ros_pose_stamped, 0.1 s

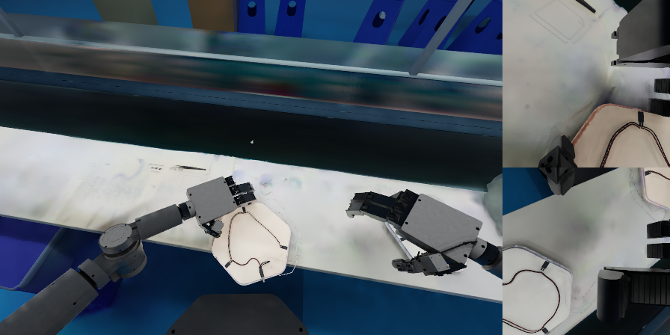R 384 -377 122, 4 7 -100, -95 -31 -5, 122, tips -62 -29 152, -101 -166 147, -76 -187 143, -6 -90 64. L 481 28 27, -2 12 -99, 82 -56 -9, 124, tips -61 48 146, -91 186 128, -71 215 121, -11 105 33. Camera 244 -41 623, 56 -1 -83, -1 -100 1
right_pose: {position: {x: 0.3837, y: -0.3765, z: 0.1218}, orientation: {x: -0.810, y: 0.586, z: 0.005, w: 0.038}}
right_gripper: {position: 0.1217}
right_thumb: {thumb_x: -0.0621, thumb_y: -0.0290, thumb_z: 0.1522}
right_index: {index_x: -0.1006, index_y: -0.1664, index_z: 0.1466}
right_middle: {middle_x: -0.0762, middle_y: -0.1867, middle_z: 0.1428}
right_ring: {ring_x: -0.0055, ring_y: -0.0901, ring_z: 0.0643}
left_pose: {position: {x: 0.4810, y: 0.0277, z: 0.0267}, orientation: {x: -0.884, y: -0.464, z: -0.016, w: 0.057}}
left_gripper: {position: 0.1243}
left_thumb: {thumb_x: -0.0606, thumb_y: 0.0482, thumb_z: 0.1461}
left_index: {index_x: -0.0911, index_y: 0.1860, index_z: 0.1277}
left_middle: {middle_x: -0.0713, middle_y: 0.2153, middle_z: 0.1213}
left_ring: {ring_x: -0.0108, ring_y: 0.1046, ring_z: 0.0327}

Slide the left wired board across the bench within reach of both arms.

right_pose: {position: {x: 0.3836, y: -0.3764, z: 0.1219}, orientation: {x: -0.810, y: 0.586, z: 0.005, w: 0.038}}
right_gripper: {position: 0.1240}
right_thumb: {thumb_x: -0.0622, thumb_y: -0.0292, thumb_z: 0.1521}
right_index: {index_x: -0.1002, index_y: -0.1658, index_z: 0.1467}
right_middle: {middle_x: -0.0758, middle_y: -0.1860, middle_z: 0.1429}
right_ring: {ring_x: -0.0056, ring_y: -0.0899, ring_z: 0.0638}
left_pose: {position: {x: 0.4808, y: 0.0275, z: 0.0266}, orientation: {x: -0.884, y: -0.464, z: -0.016, w: 0.057}}
left_gripper: {position: 0.1242}
left_thumb: {thumb_x: -0.0607, thumb_y: 0.0487, thumb_z: 0.1461}
left_index: {index_x: -0.0916, index_y: 0.1868, index_z: 0.1275}
left_middle: {middle_x: -0.0711, middle_y: 0.2150, middle_z: 0.1214}
left_ring: {ring_x: -0.0110, ring_y: 0.1046, ring_z: 0.0322}
